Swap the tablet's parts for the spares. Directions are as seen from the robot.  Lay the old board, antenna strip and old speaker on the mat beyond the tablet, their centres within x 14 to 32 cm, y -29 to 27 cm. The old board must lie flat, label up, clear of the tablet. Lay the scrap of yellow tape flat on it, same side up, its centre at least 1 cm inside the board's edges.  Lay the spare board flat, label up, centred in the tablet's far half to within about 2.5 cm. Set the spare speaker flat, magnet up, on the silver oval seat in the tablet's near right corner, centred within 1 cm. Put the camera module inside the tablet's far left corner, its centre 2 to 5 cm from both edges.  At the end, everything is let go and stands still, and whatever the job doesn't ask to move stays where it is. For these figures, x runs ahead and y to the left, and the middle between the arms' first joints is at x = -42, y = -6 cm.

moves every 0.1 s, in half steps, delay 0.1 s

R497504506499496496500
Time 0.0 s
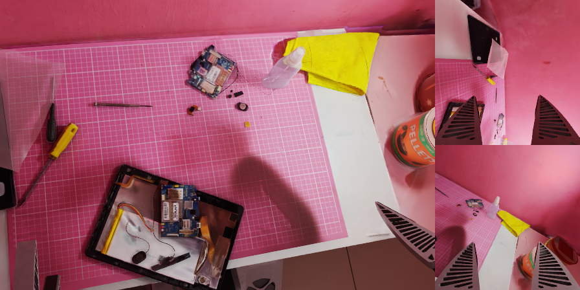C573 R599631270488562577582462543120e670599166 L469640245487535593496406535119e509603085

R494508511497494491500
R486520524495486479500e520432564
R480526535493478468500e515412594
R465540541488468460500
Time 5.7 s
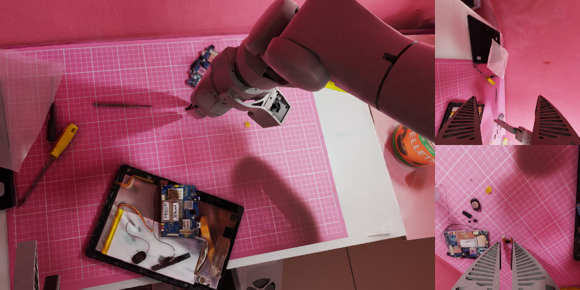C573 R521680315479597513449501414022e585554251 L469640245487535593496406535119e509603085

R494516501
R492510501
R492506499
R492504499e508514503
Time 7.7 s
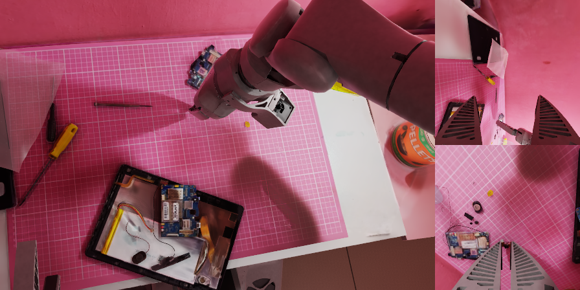C573 R522679314480597513450502413017e587553252 L469640245487535593496406535119e509603085

R492494499
R492496499
R492496499
R492496499
R492496499
R496496499
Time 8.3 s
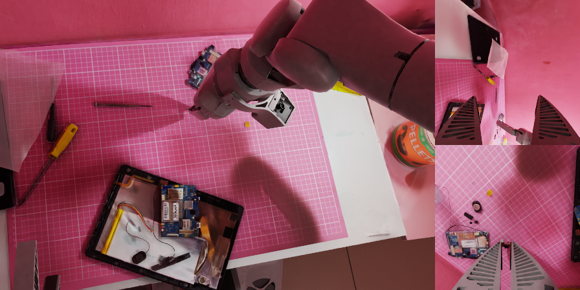C573 R522679314479597513450501413017e587553252 L469640245487535593496406535119e509603085

R498498500
R498498500
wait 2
R493494491500506500500
R489486482498510500500
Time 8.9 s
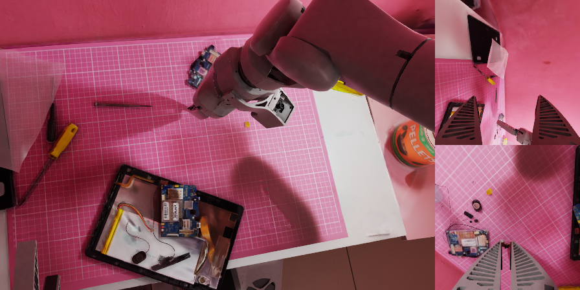C573 R521678314479597513450501413017e587553252 L469640245487535593496406535119e509603085

R480476462498522500500
R468472446500532498500
R458480424500542498500
R452490413500550498500
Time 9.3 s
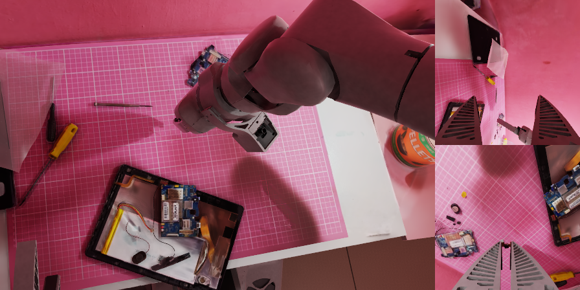C573 R514674304481597516434499425017e586547250 L469640245487535593496406535119e509603085

R444502408502554498500
R440510407503556496500
R445518414503550496495e461522493
R452522423502542498495e462538496
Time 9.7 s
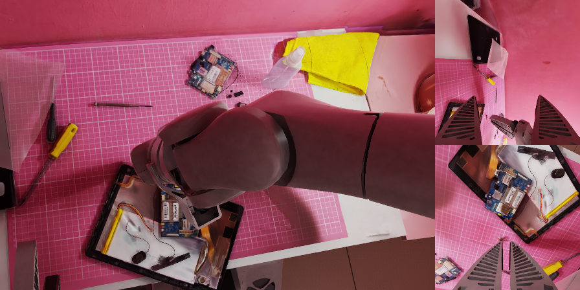C573 R503673286489597522410500456012e581544248 L469640245487535593496406535119e509603085

R470530438500532498495
R500500500500500500495
R500500500500500500500
R502500500500506500500
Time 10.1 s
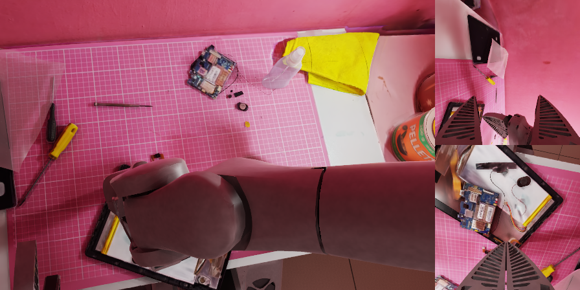C573 R498675278492597524405500469000e576548248 L469640245487535593496406535119e509603085

R495506491
R502504498
R502504500500500498508
R502504500
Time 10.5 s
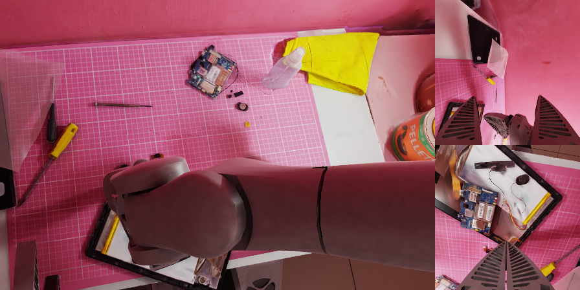C573 R498675278493597524404500471000e576547248 L469640245487535593496406535119e509603085

R502504498
hold
hold
R502498500500502498521
R502494500500500498521
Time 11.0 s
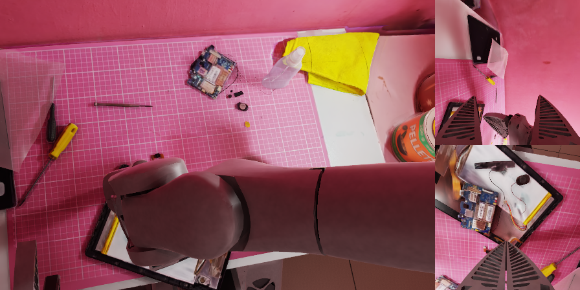C573 R498676277494597524404501471004e576548247 L469640245487535593496406535119e509603085

R498492502502500500513
R498490502
R496490501e509510506
R497492504e509512506
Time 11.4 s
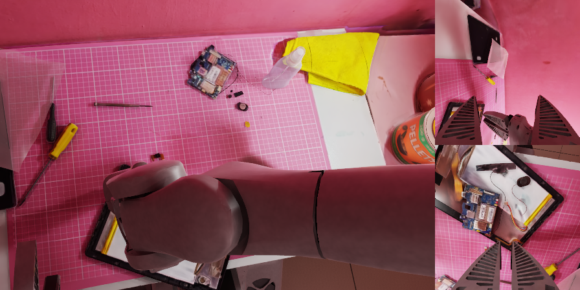C573 R498675277494597524404501471020e576547247 L469640245487535593496406535119e509603085

hold
R501502504
hold
R501500504
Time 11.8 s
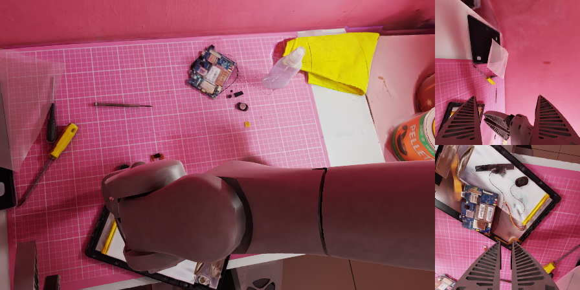C573 R498674277494597524404501472020e577549248 L469640245487535593496406535119e509603085

hold
hold
hold
R507498509498498500500
R512498516496494499500
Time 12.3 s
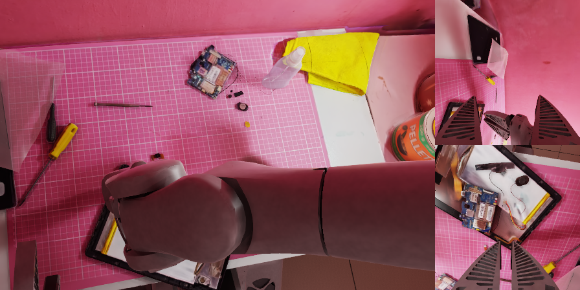C573 R498674277494597524404501471020e577549248 L469640245487535593496406535119e509603085

R524498536494488497500
R532500550490482496500
R532506550490482498500e524534512
R530510541492486499500e518538511
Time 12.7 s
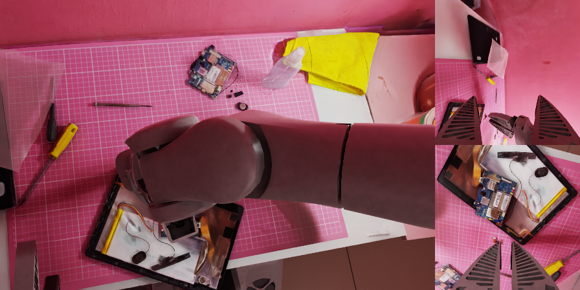C573 R503674286494598521407502462020e580551250 L469640245487535593496406535119e509603085

R517518519494492499500
R505522505496496501500
R499522496
R501520496
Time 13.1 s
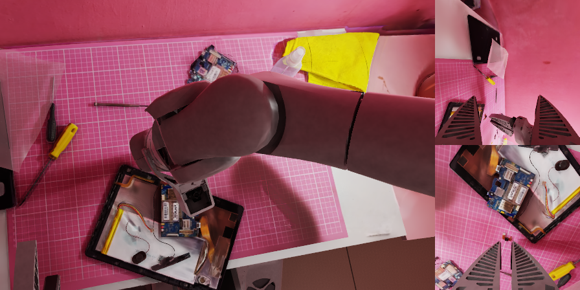C573 R506676290493598518409502458020e582556251 L469640245487535593496406535119e509603085

R499512496
R499504496
hold
hold
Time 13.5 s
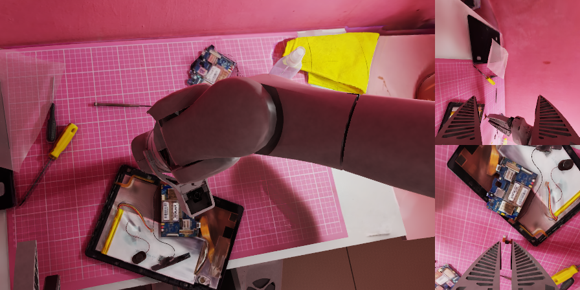C573 R506679290493598517409501457020e582557251 L469640245487535593496406535119e509603085

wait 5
R500502500498506500500
R500502502498510500500
R499504506500522500500
R497508508500530500500
R497512504500526500500
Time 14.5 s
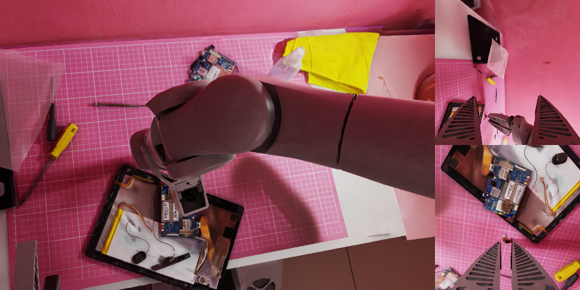C573 R506679291495598517406501467020e582559251 L469640245487535593496406535119e509603085

R493514503500518500500
R496514501500510500500
R496516499
R498512498
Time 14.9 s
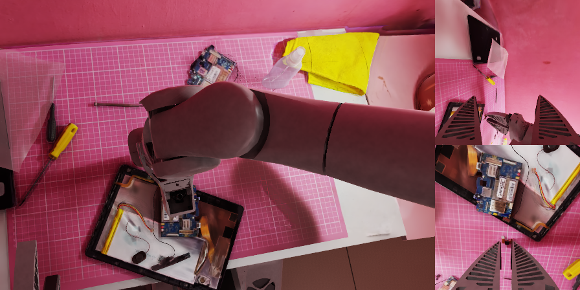C573 R506682291497598517403501477020e580561251 L469640245487535593496406535119e509603085

R498508500
R500504502
R499502504e504512501
R499502504502500500495e504512501
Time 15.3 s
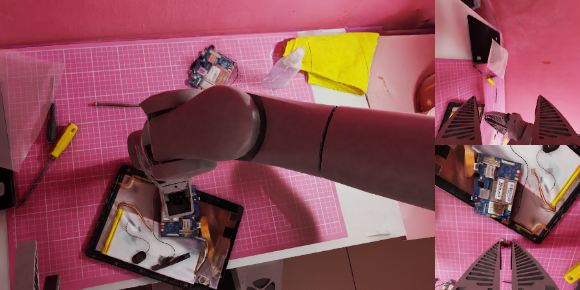C573 R506683291497598517403501477020e580562251 L469640245487535593496406535119e509603085

R502502502500500500495
R502502502500502500495
R500502502500502500495
R500502502500500500495
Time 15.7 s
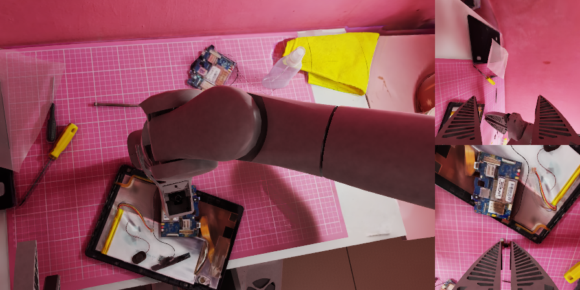C573 R506683291497598517403501477017e581563251 L469640245487535593496406535119e509603085

R500502502500500500495
R500496502500500500508
R500490502
R500480500
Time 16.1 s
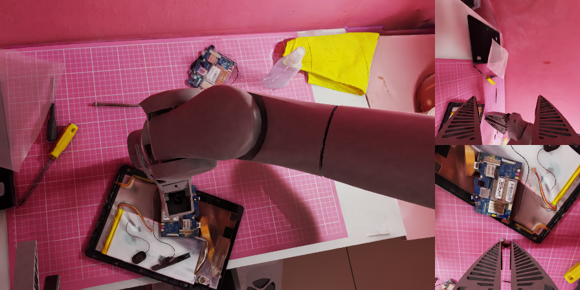C573 R506683291497598517403501477017e581563251 L469640245487535593496406535119e509603085

R501472496
R501474494
R501478496
R500486500
